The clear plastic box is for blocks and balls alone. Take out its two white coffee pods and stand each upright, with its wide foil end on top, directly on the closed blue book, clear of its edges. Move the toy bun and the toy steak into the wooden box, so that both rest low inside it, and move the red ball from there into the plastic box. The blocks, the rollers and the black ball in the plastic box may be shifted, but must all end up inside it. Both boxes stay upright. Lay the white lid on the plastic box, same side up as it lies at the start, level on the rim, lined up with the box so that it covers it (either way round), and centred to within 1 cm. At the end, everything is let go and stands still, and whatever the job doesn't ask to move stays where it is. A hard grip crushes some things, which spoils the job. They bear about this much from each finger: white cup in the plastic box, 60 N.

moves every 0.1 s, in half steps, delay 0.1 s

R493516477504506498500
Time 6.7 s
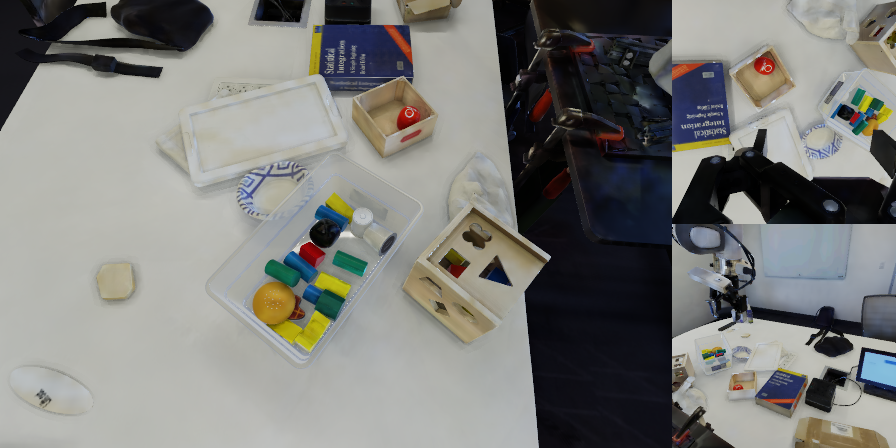C563 R539560398494596473496473404090e647450382

R483532452509510495500
R476546431513516493500
R473554422515518492500
R472558424515518492500
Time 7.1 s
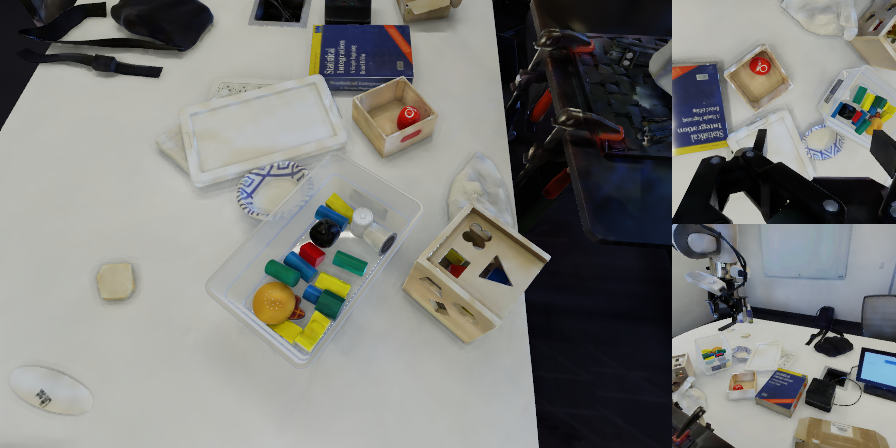C563 R536565390495597477490477403090e645450380

R480544447513516493500
R479544451513516493500
R478544449515518494500
R473548439517520492500
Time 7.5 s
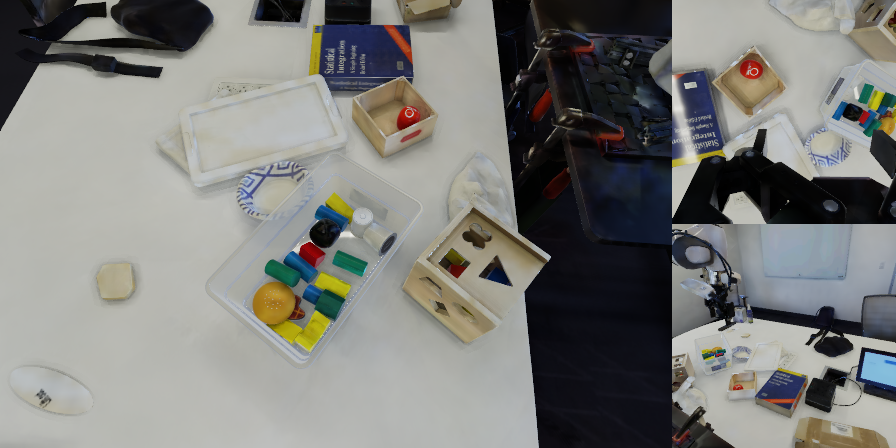C563 R533572380497598483482482403090e639451378

R478540447513516493500
R474542445513516493500
R470544446513516493500
R463546439515518494500
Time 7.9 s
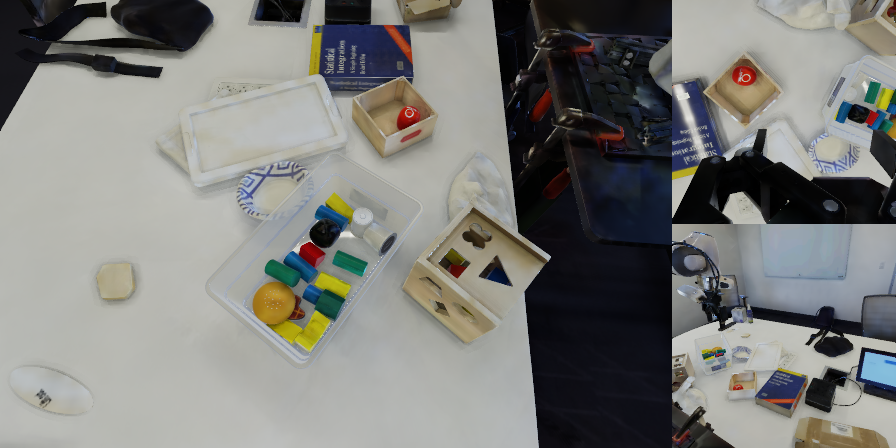C563 R531579370499599489474489404090e633452376

R466538448513516493500
R462542443513516493464
R460544441515518494464
R457548435515520494467
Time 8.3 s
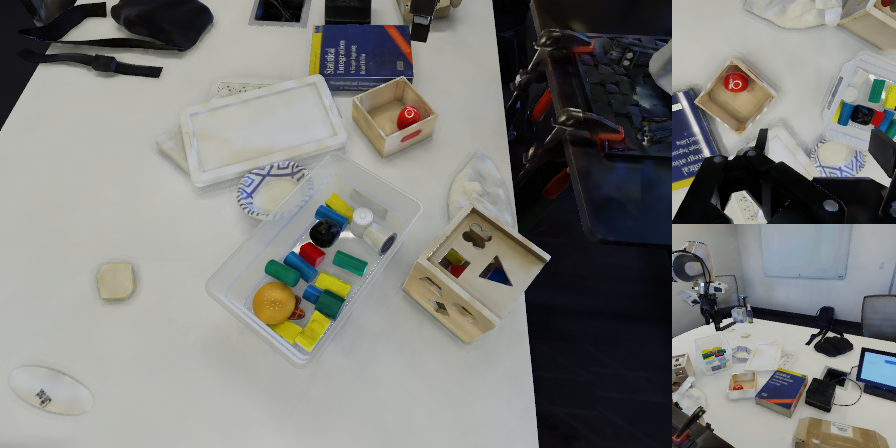C563 R528585361502600495466496406077e625454373

R462540445513516493477
R460544443513516493488
R460546441513516493500
R459550435515518492500
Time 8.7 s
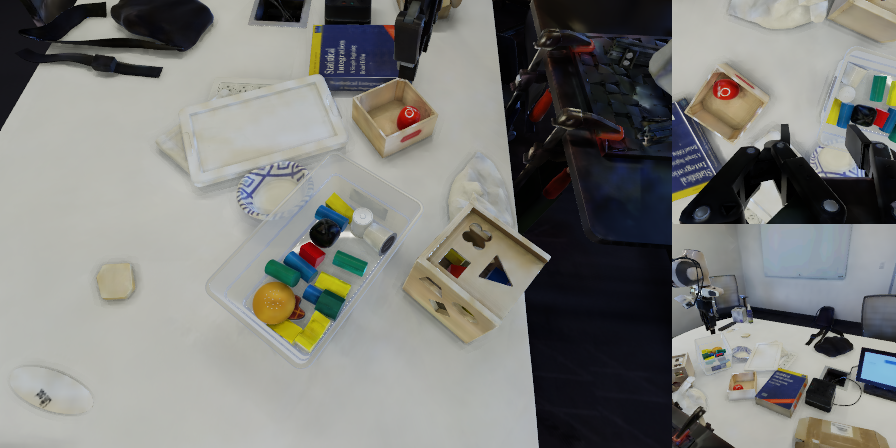C563 R525591352504600500460501408054e617456370

R464540444513516493500
R464542442513516491500
R465544440515518490500
R463546433517520490500
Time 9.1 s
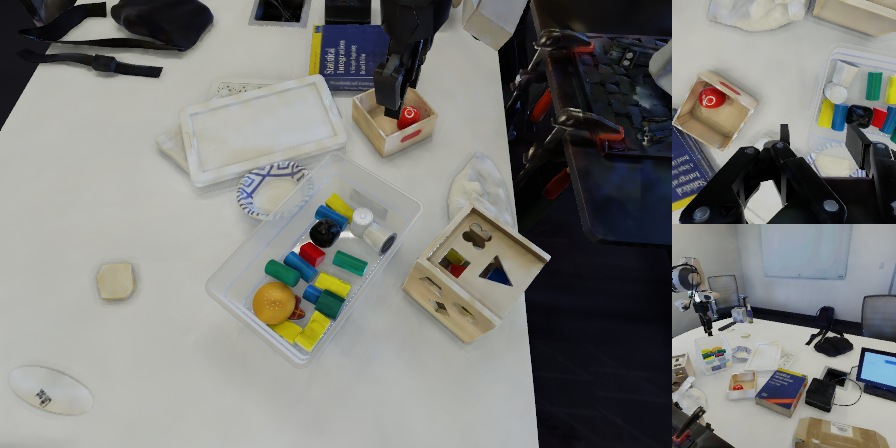C563 R521599341507600505453508412054e608462365

R466538446515516492500
R466542444515516492500
R464544444515516490500
R461548437517518490500
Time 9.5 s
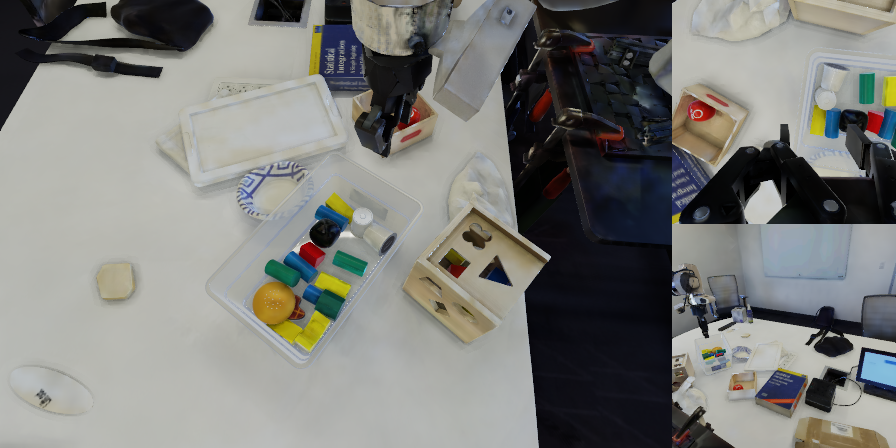C563 R518605331511599510446514417054e600468359

R464540448515516492500
R464548448517516492500
R463554450517516492500
R462560445519518490500
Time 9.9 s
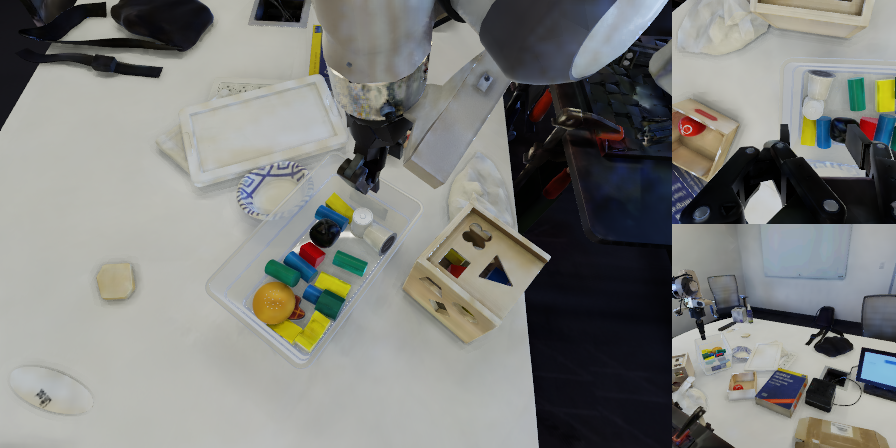C563 R515612322516598514441520422054e593476352

R467550458517514492500
R473564471515512494500
R480576482513510495500
R485586488513510495500
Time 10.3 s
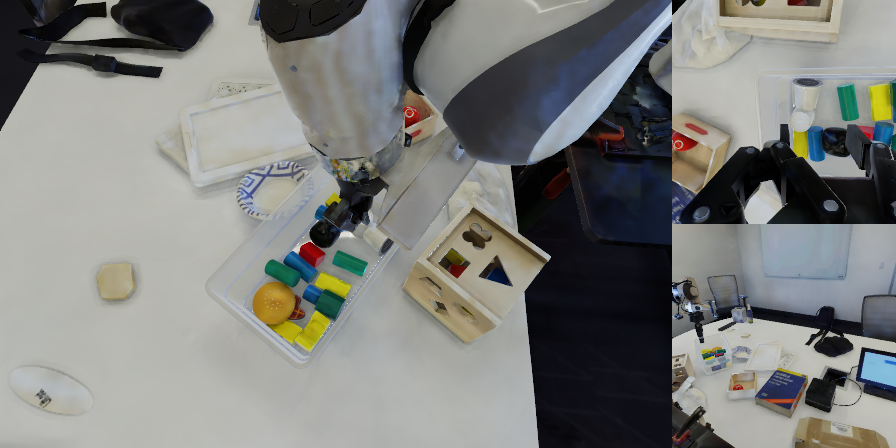C563 R513620315519597517438526426054e588485347

R487570494510508497500
R492572503508506497500
R495568509506504499500
R496566514504504500500
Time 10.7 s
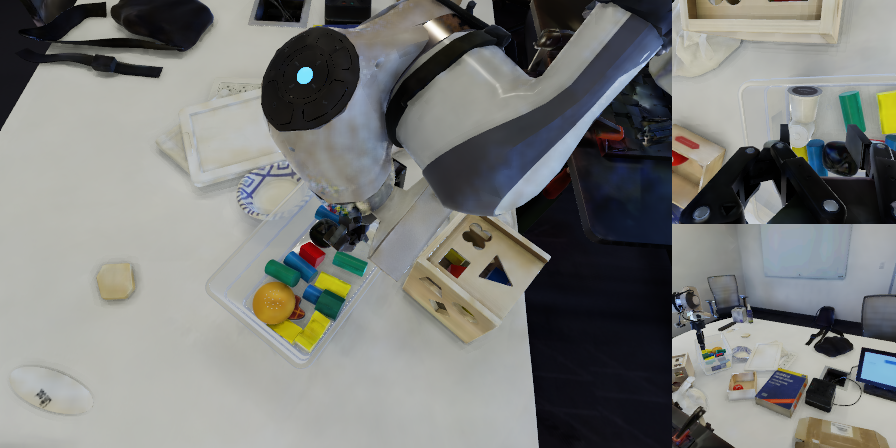C563 R515633315523595520436530429054e584494343

R496560514
R495546509
R493538507
R493530505
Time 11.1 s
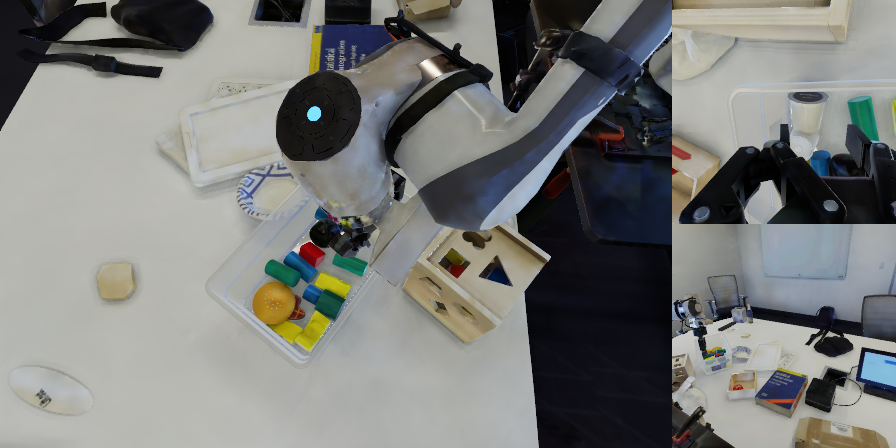C563 R516641317523595520436530429054e582498342

R491524505
R491522505
R491520505
R493520505
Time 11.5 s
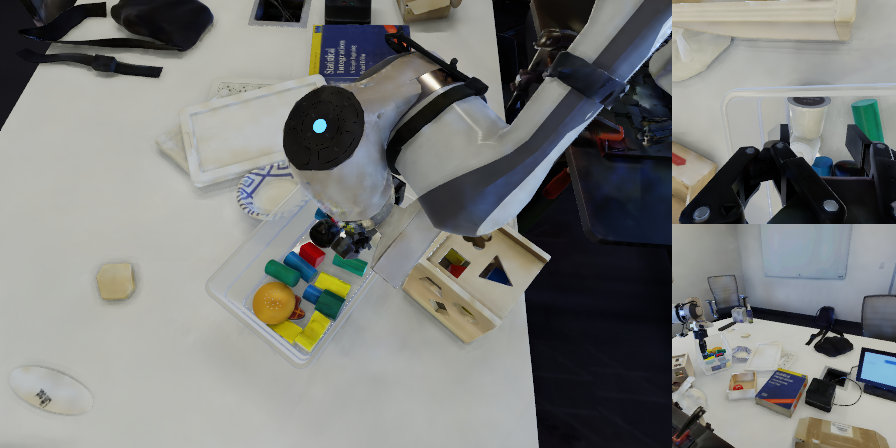C563 R517645317523595520436530429054e581500342

R493520505
R493518505
R492512503
R490508503
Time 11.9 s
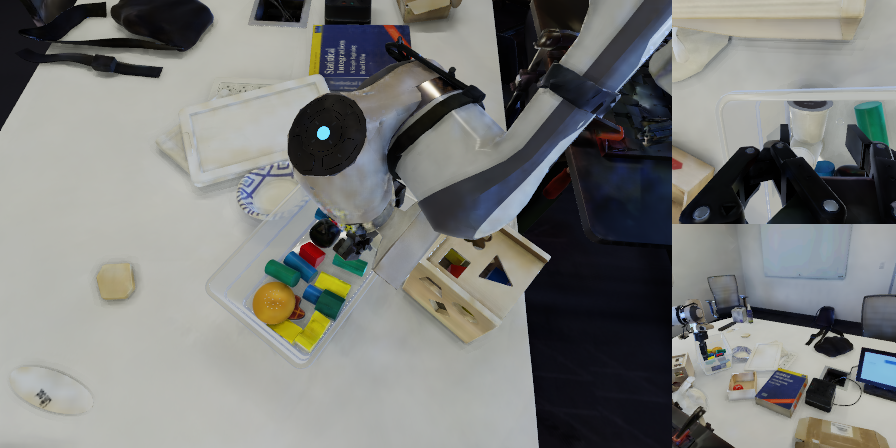C563 R517647318523595520436530429054e580501342

R490504501
R488502501
R488500501
R490500501
R490502501
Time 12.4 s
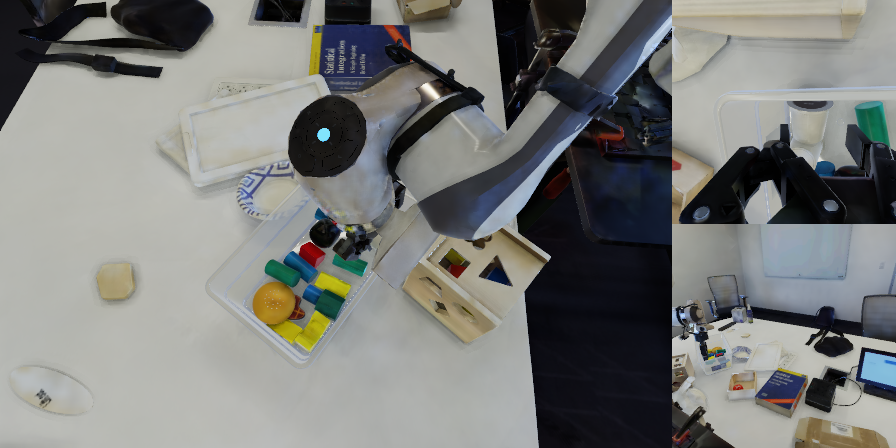C563 R516647318522595520435530430054e580502342

R494502499
hold
hold
hold
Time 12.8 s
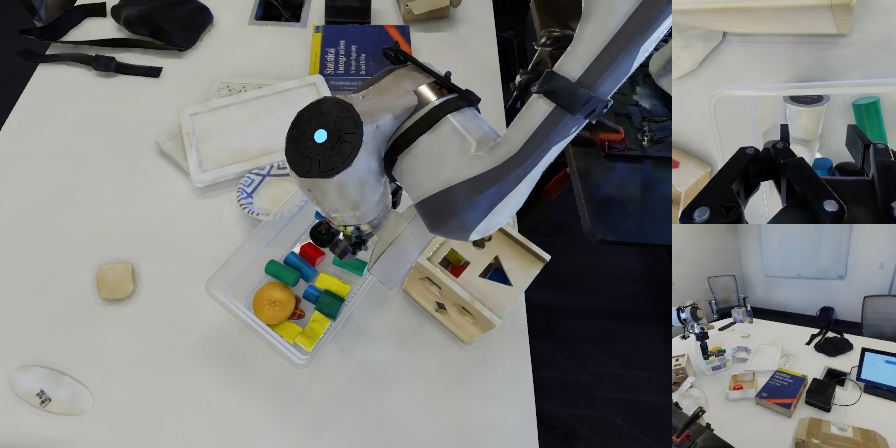C563 R515648318522595521435530430054e580502341

hold
R502498502
R504498502
R504498502
R504498500
R504498500
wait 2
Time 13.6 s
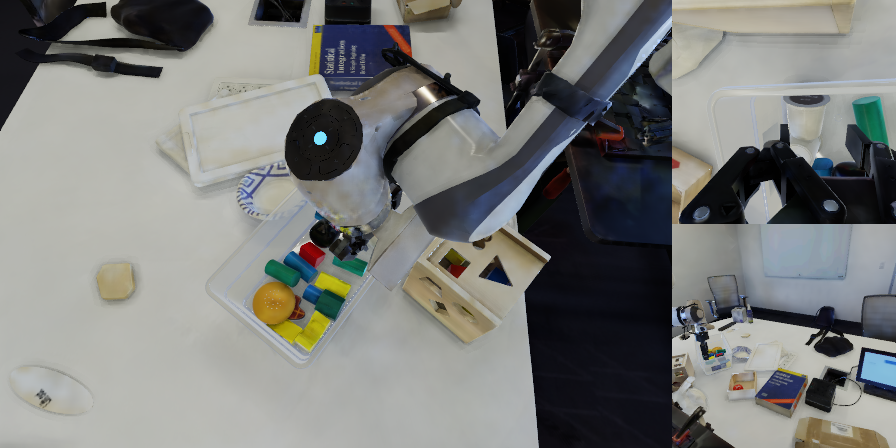C563 R516648318522595521435530430054e580503341

hold
R503516506506496497500
R505534513511494491500
R506552517511492493500
R504566521511492495500
R504566521506492499500
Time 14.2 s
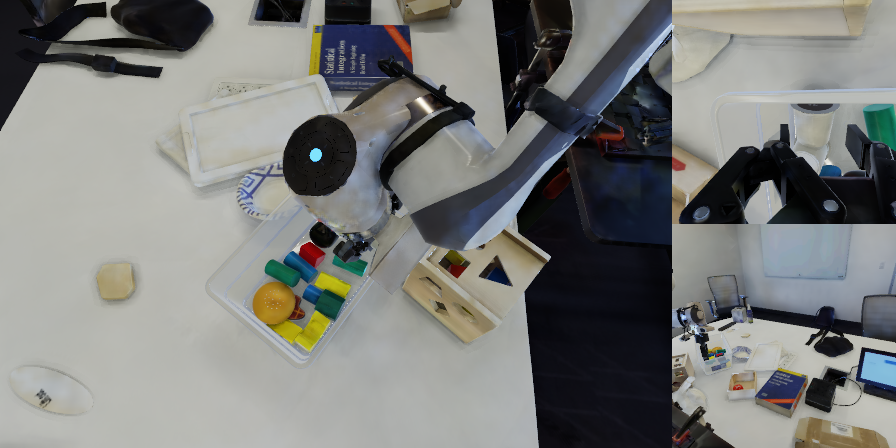C563 R518652320526593525437536431054e579506340

R502560520504494500500
R496546516502494502500
R491536511502494504500
R487524507500494504500
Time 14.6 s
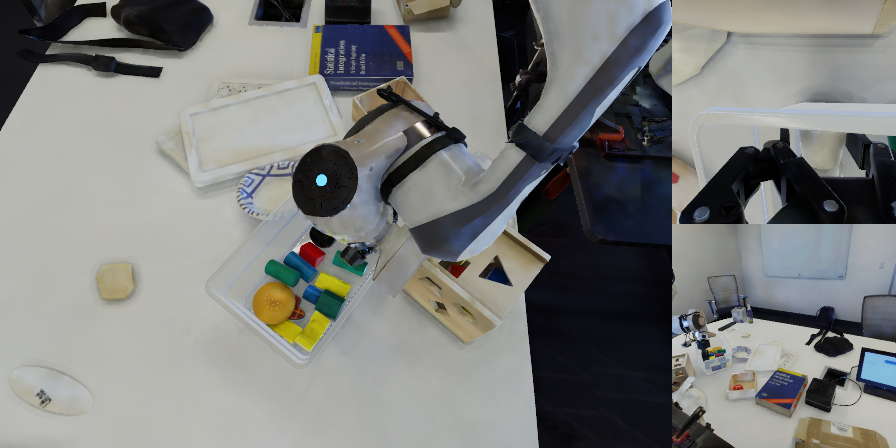C563 R521659322528592527438539432054e578511339

R485516504500494504500
R484510502500494504500
R486508502500494504500
R488508503500494504460
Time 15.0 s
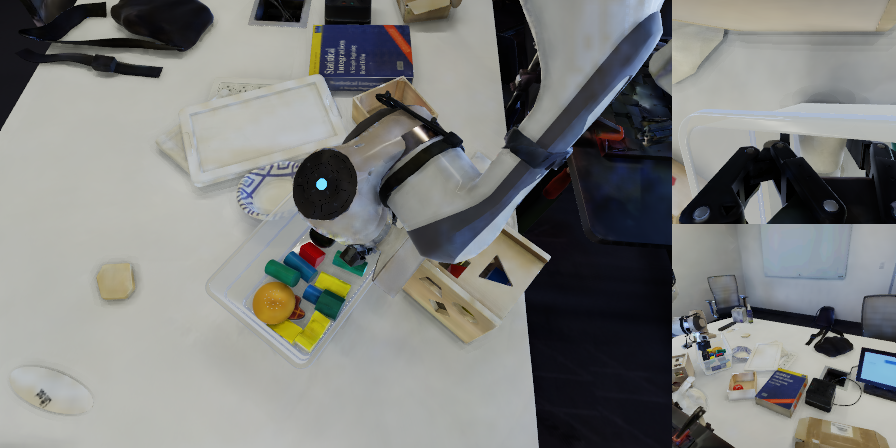C563 R520660322528592527438539432054e578513339

R488508503500494504460
R490508503500494504460
R492506503500496502460
R494506501500496502460
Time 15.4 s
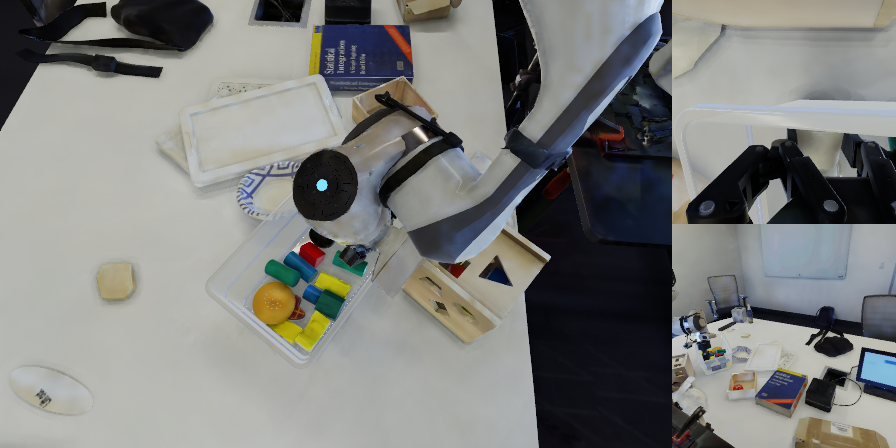C563 R519660322526592528438538431043e578513339

R496506502498498502460
R490488497
R485472494
R476438485
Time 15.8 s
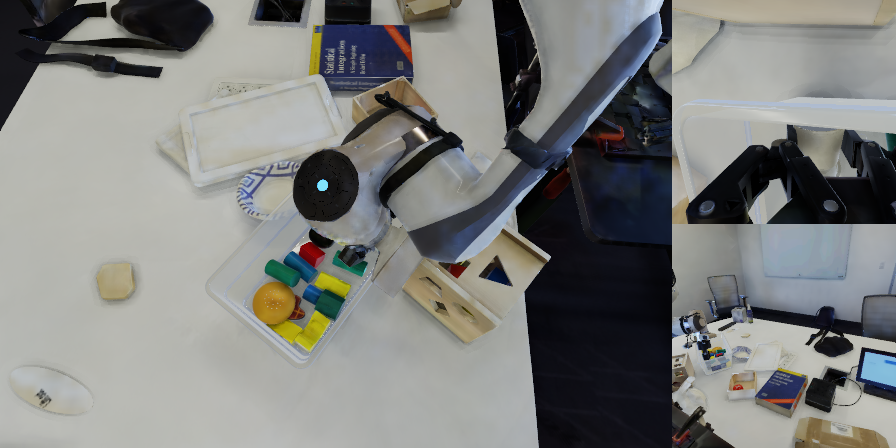C563 R518660322525593528439537430043e578512339

R472408479
R471376475
R475354471
R479348469503500494490
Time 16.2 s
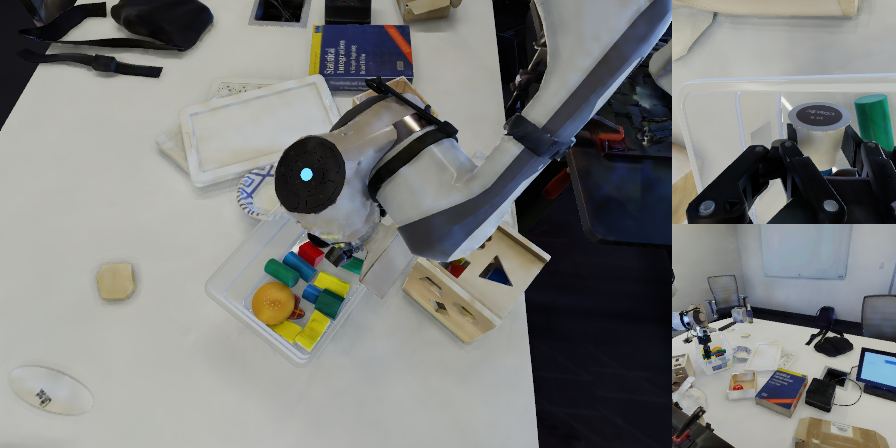C563 R511650319522594527438535430043e579509339

R485352470503502492490
R495374475503502492490
R500396482501502492490
R509430489501502492490
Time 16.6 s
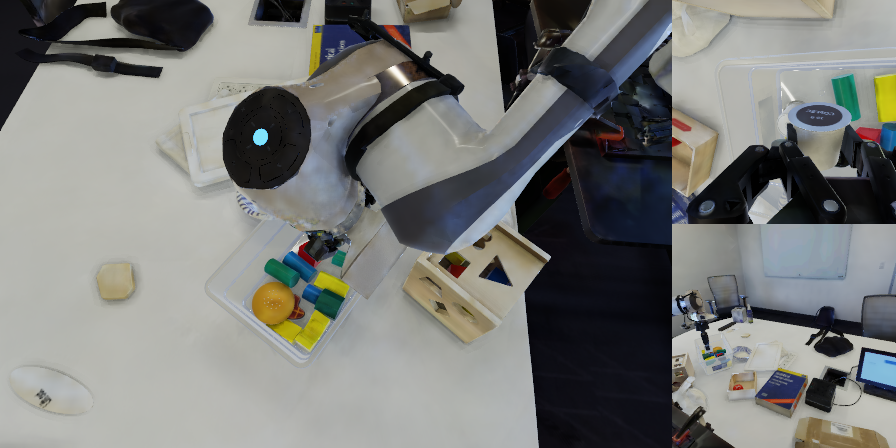C563 R506632314522594528438535430043e581503339

R517456496501502492490
R520472498501502492490
R522476500501502492490
R522476498499502492490
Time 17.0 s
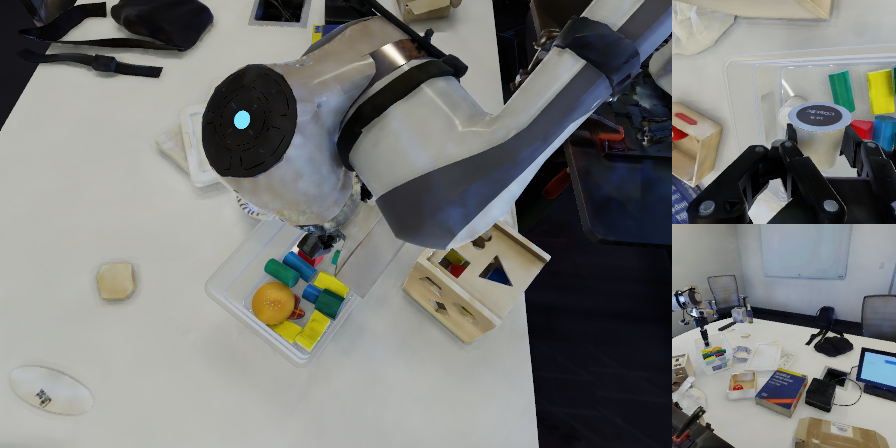C563 R505630314522593528438536430043e582501339

R522478498499502494490
R518478498499502494490
R514480498
R510486499
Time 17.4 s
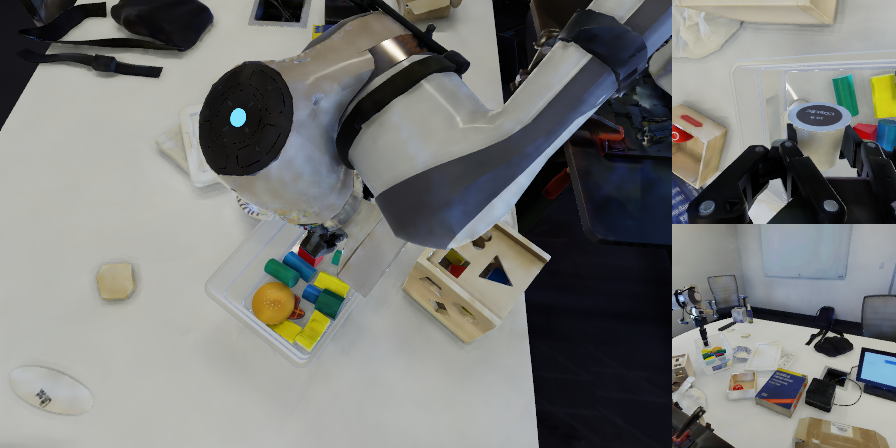C563 R507627314525593528439537430043e582501339

R506494501
R506500503
R506504505
R504504502
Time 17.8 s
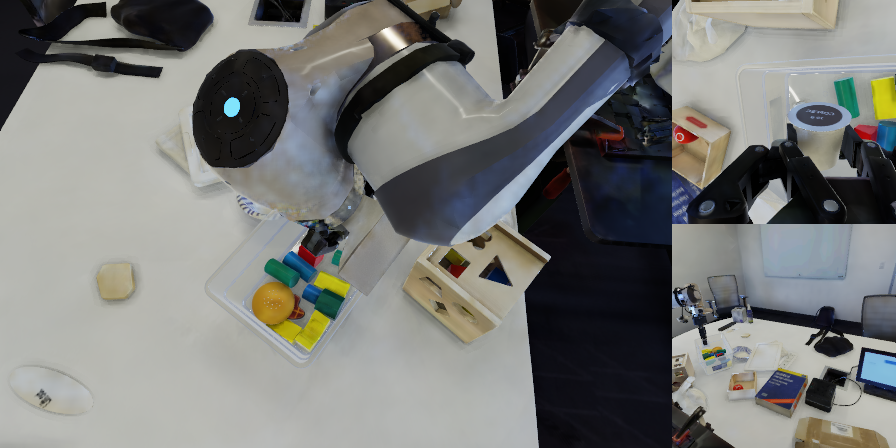C563 R508626314526593528439538430043e583500339

hold
hold
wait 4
R498502500
R498502500
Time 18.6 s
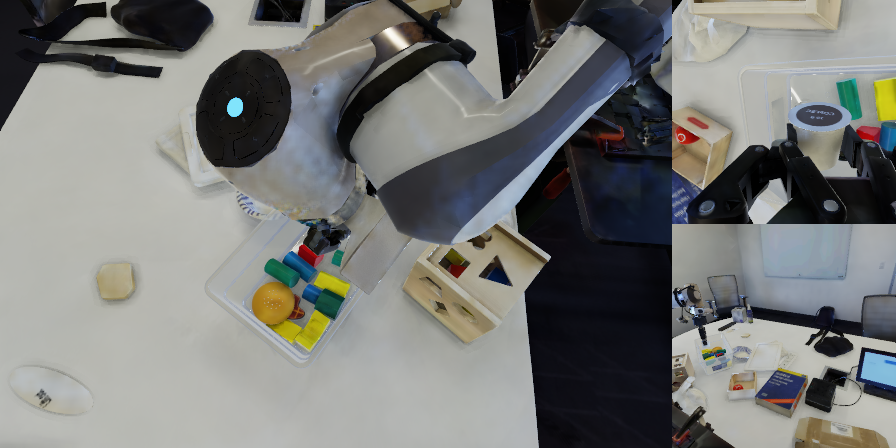C563 R508626314526593528439538430043e583499339

hold
hold
hold
R502500516496508500490
R506498535492518499490
